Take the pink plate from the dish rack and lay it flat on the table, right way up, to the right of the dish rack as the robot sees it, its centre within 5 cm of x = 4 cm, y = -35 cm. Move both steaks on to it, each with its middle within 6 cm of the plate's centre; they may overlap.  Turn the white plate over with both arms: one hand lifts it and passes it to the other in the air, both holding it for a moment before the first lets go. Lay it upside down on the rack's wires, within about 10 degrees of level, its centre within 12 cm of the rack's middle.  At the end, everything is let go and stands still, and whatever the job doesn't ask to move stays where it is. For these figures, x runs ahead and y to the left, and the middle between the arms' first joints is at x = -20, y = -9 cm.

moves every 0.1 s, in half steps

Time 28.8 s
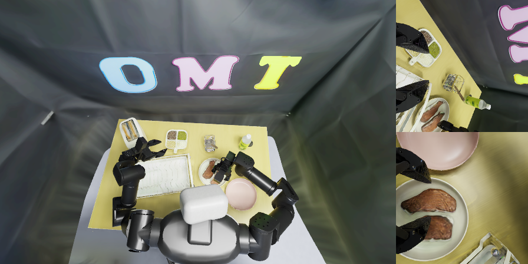C565 R539824319486597482412496548068e608751273 L453769355563557552563500423055e411772256

R521524567492456521490
R523532566492464519488e444474578
R515536552494472513493e432480573
R507536524496484505500
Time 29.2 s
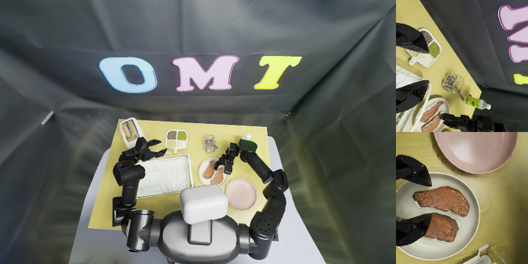C565 R542831329480594473404487525056e598748285 L453769355563557552563500423055e411772256

R496534505
R493532492
R490530487
R495516491500500500460
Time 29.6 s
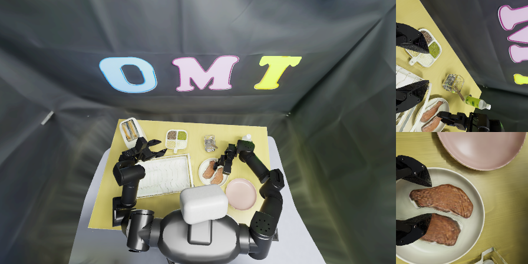C565 R541836329480594473404487524052e595749287 L453769355563557552563500423055e411772256

R501508495500500500460
R501502497500500500460
R501502497500500500460
R501502497500500500460
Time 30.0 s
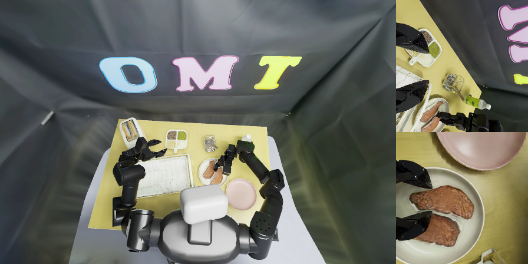C565 R541836329480594473404486524047e595750286 L453769355563557552563500423055e411772256

R501502497498500501460
hold
hold
hold
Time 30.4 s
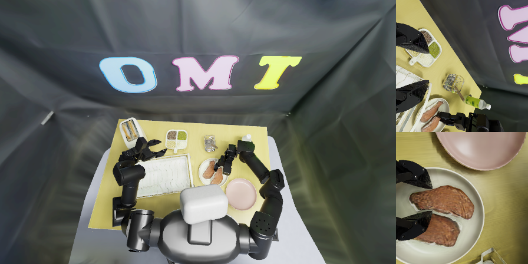C565 R541837329479594473404486525047e595749286 L453769355563557552563500423055e411772256

hold
R499488498
R499474498
R503446498
R509422499
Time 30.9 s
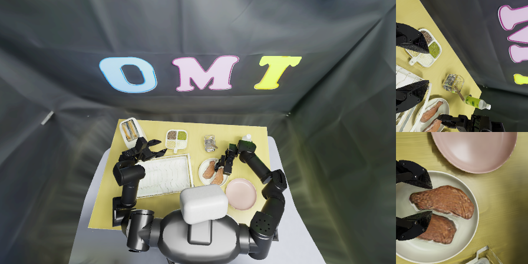C565 R542830327480594472404487525047e600748284 L453769355563557552563500423055e411772256

R551436472
R589460442
R618480420
R610480418
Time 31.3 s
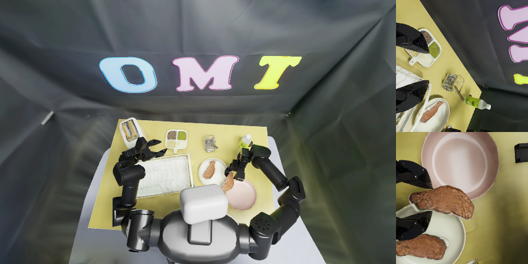C565 R560823315480594473404487525047e616742272 L453769355563557552563500423055e411772256

R610482418
R612482419
R606492425
R601504430
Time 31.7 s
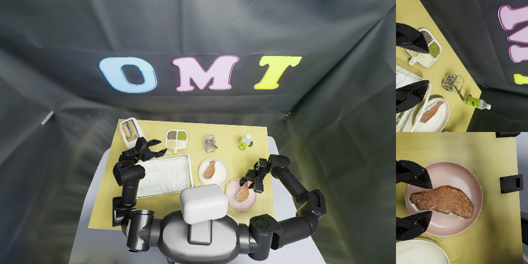C565 R582821299480594473404486524047e628733257 L453769355563557552563500423055e411772256

R557524459
R519540489
R494526501
R494506501
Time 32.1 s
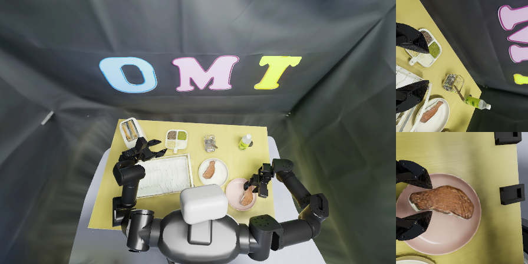C565 R587827295480594472404487524047e630732254 L453769355563557552563500423055e411772256

R498498504
R498496504
R496496505
R496496505
R498498504
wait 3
R499508498
R500516496
R499528491
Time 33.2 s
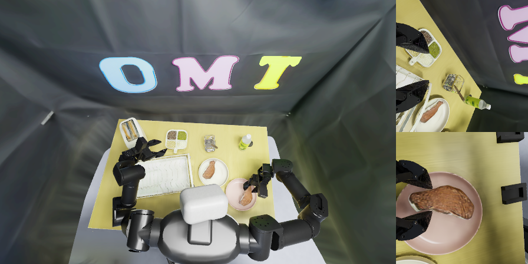C565 R587828296479594473404486524047e629733254 L453769355563557552563500423055e411772256

R500536493
R499534494
R500530496
R501516497499500498514
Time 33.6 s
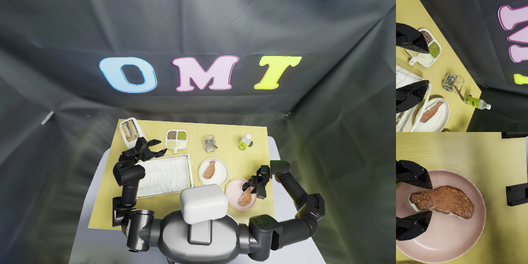C565 R587834295480594473404486524047e628736255 L453769355563557552563500423055e411772256

R501506497499500498513
R501502497500500500511
R499502498500500500505
hold
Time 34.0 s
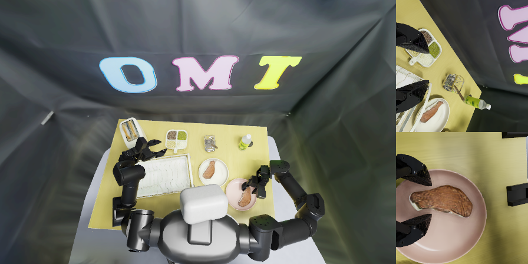C565 R587835295480594473404486524058e628736255 L453769355563557552563500423055e411772256

hold
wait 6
R504488502
R507474508
R504448523500500500505
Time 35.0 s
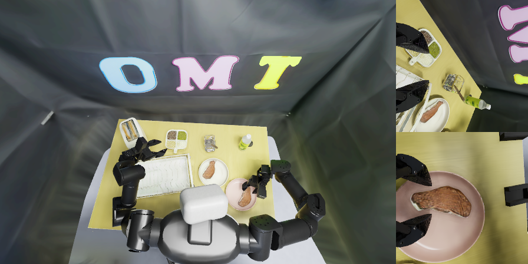C565 R587833295480594472404487525058e628735255 L453769355563557552563500423055e411772256

R501428532500500500505
R455452553499504498519
R412486567496510498517
R377502567493508500522
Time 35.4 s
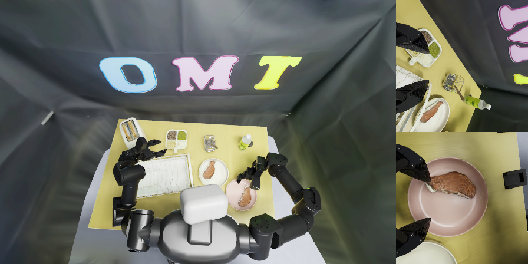C565 R576825306481593470405490530077e624737263 L453769355563557552563500423055e411772256

R384502567493508497515
R385502569495508499512
R385504569493510497507e419540572
R387504568493510497500
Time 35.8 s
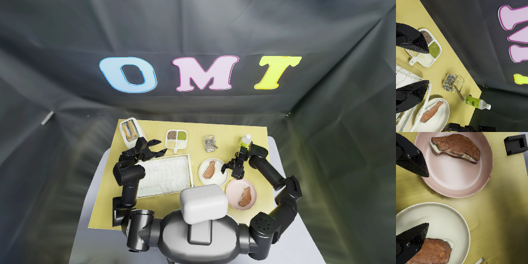C565 R553826319482592466407495537091e609746277 L453769355563557552563500423055e411772256

R383502570493510500500
R388502569493510497500
R389502568493510497500
R417502552496508498500
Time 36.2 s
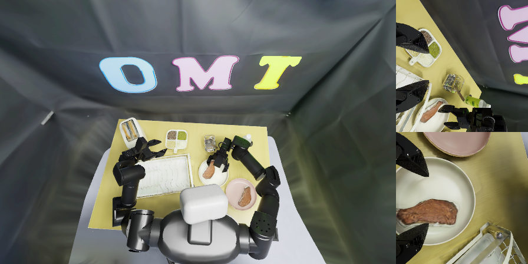C565 R531827331481591463410498543092e589749290 L453769355563557552563500423055e411772256

R448500538496506498500e440478540
R479500520e472480524
R497498511
R502498503
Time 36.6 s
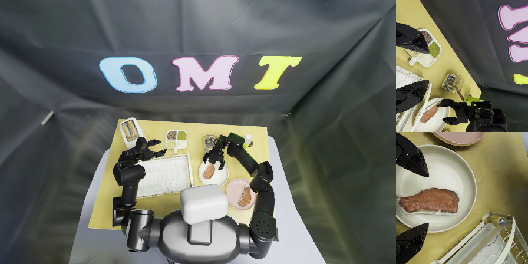C565 R526827334481590462411500545092e582746295 L453769355563557552563500423055e411772256

hold
R499498503
R499498503
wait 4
R496510498
R492520495
R490534487
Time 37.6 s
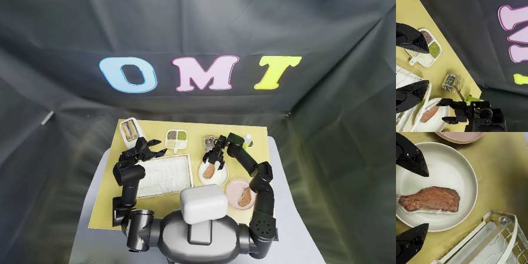C565 R526828335480591462411499545092e582747295 L453769355563557552563500423055e411772256

R486544480
R489542481
R491534482e493504500
R494528485e497500499
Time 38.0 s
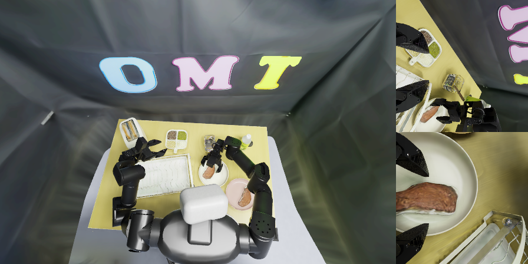C565 R523836332480590462411499545092e579749294 L453769355563557552563500423055e411772256

R499526487
R499516494501500497460
R497508495499500498460
R496504498500500500460
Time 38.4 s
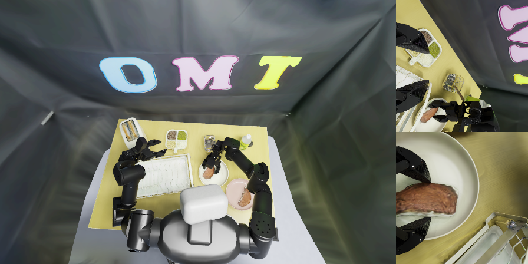C565 R523839331481591462411500545071e579749294 L453769355563557552563500423055e411772256

R498502497500500500460
R500502496500500500460
R501504497500500500460
hold
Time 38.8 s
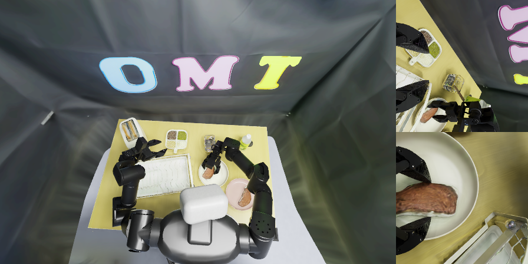C565 R523839330481591462411500545071e579749294 L453769355563557552563500423055e411772256

hold
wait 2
R500488500
R500474500
R504444495
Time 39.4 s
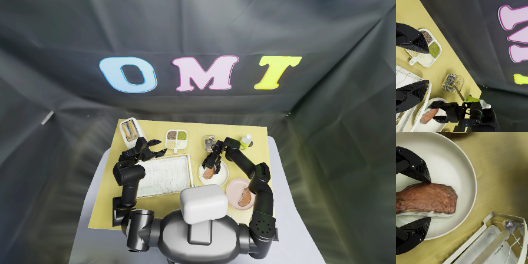C565 R524836329481591462411501545071e583748293 L453769355563557552563500423055e411772256

R507422496501502502490
R547432470501516502490
R586454441501528502490
R614474418500534500490
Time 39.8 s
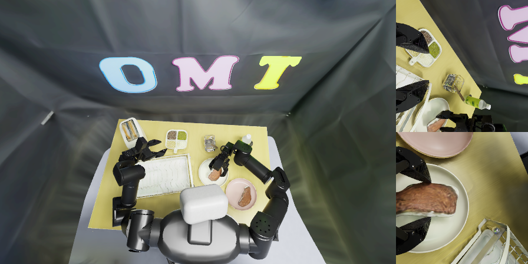C565 R536825322476591466419501559071e604745282 L453769355563557552563500423055e411772256

R607476415499534503490
R607476415499534503490
R610478415500534500490
R603488420500532500490
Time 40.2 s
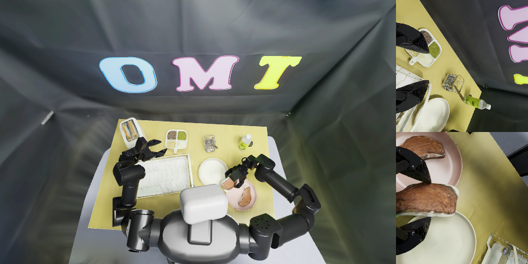C565 R559822306467591474437500577071e626735260 L453769355563557552563500423055e411772256

R596498424500530500490
R558520453498518501490
R516538481
R492528495
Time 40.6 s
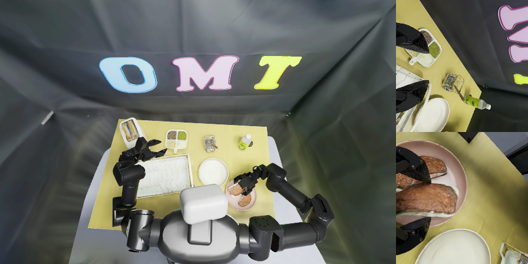C565 R569826298465591477446500584071e632728249 L453769355563557552563500423055e411772256

R496508498
hold
R497498502
R497496502
R497496502
R497496502e500508496
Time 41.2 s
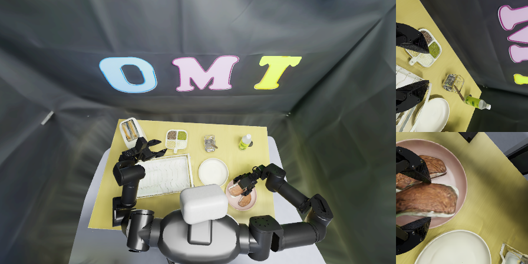C565 R568827298464590477445500584071e632729249 L453769355563557552563500423055e411772256

hold
hold
hold
hold
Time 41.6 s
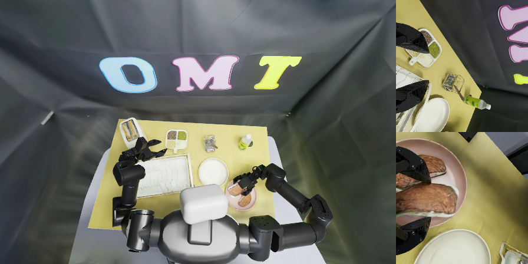C565 R568827298464590477446500584071e632729249 L453769355563557552563500423055e411772256

hold
hold
hold
hold
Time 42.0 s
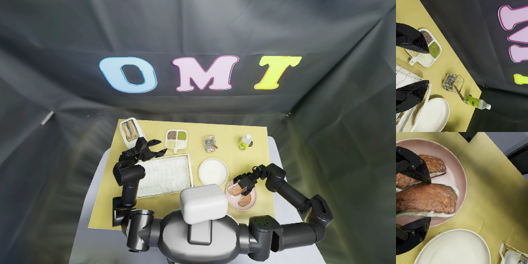C565 R568827298464590477445500584071e632730249 L453769355563557552563500423055e411772256

hold
R499510498
R497520495
R499532494
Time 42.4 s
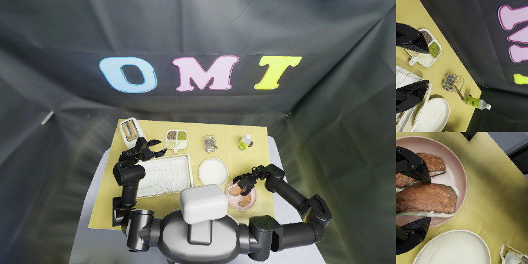C565 R568829298464590477445500584071e631731249 L453769355563557552563500423055e411772256

R501538495
R502534496
R502530499
R502518499499500498514
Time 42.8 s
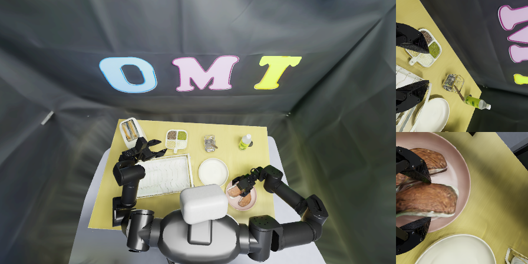C565 R568835298464590477445500584071e630733250 L453769355563557552563500423055e411772256

R502508499499500498513
R503502501500502500512
R503502501500502500506
R503502501
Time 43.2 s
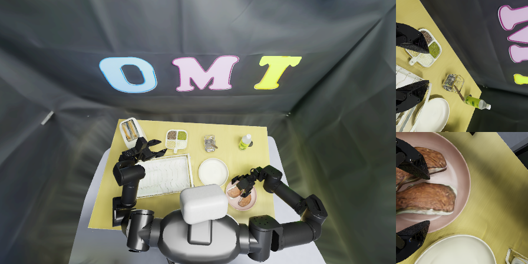C565 R567835297464590477445500583083e630734250 L453769355563557552563500423055e411772256

R504502500
R504502500
hold
hold
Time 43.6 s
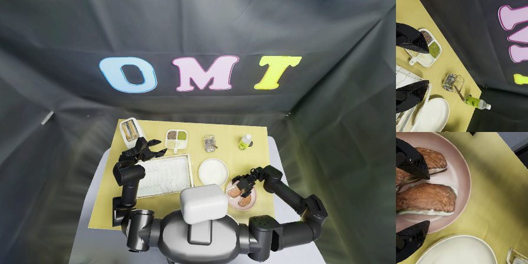C565 R568836297464590477445500584083e630733250 L453769355563557552563500423055e411772256

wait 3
R505486504
R511472507
R506444518507504496485
R496426524515508494485
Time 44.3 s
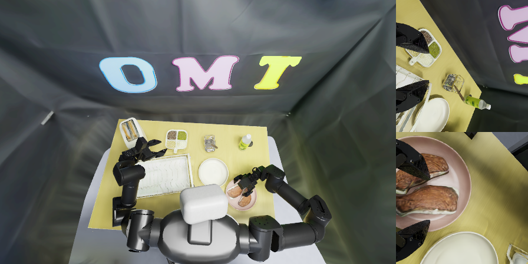C565 R570831298465591478448501585081e632731249 L453769355563557552563500423055e411772256

R446448516527516486464
R442478504523514488471
R412490481524510490480
R441496495523514488493
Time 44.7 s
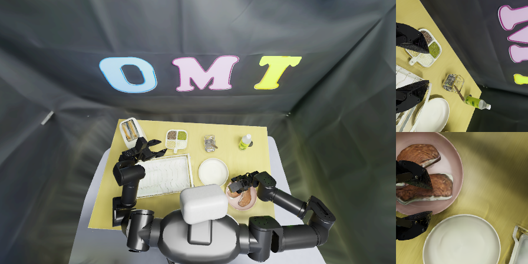C565 R563825303476597500459490591046e633727246 L453769355563557552563500423055e411772256

R405492482523510491500
R436494494520514490500
R392488479525516492500e429626529
R418494491528520485500e414628535
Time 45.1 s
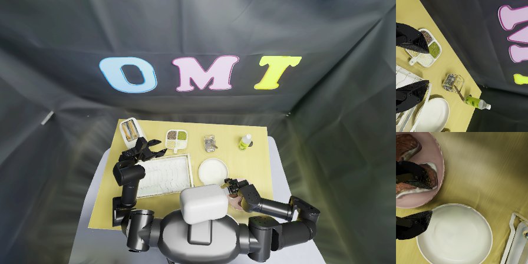C565 R551824303486597518467478592045e627741249 L453769355563557552563500423055e411772256

R399494479524518493500e398628540
R428494478513510499500e430578528
R459500482e466534513
R488502496
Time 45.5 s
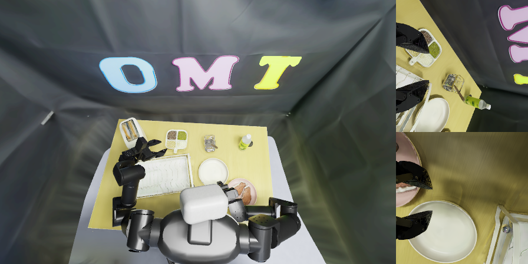C565 R539823300491595529473470591045e615756254 L453769355563557552563500423055e411772256

R498498504
R498496504
R498496504
R498498504
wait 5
R498508501
